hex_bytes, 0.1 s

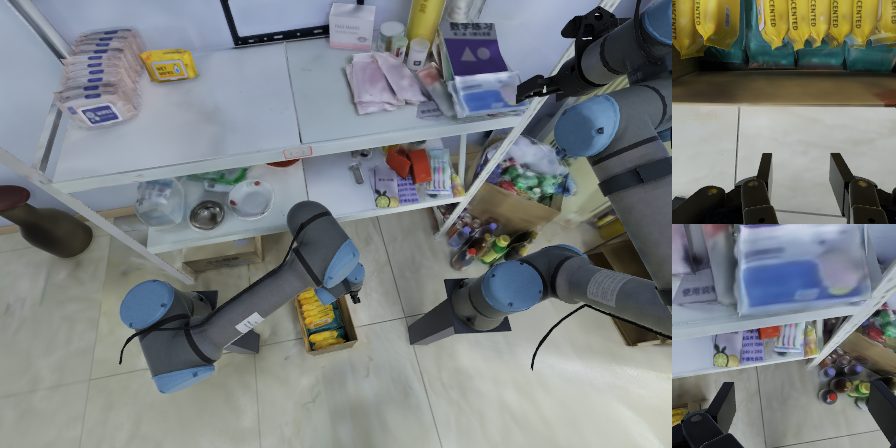R 463 511 581, -1 87 49, 100 -1 4, 87. L 66 1368 345, 0 100 0, -29 0 96, 40. Camera 1691, 0 89 45, 100 0 0

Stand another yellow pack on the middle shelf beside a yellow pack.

8008008008008008000108EC7988DD7FE7FB7F28B9
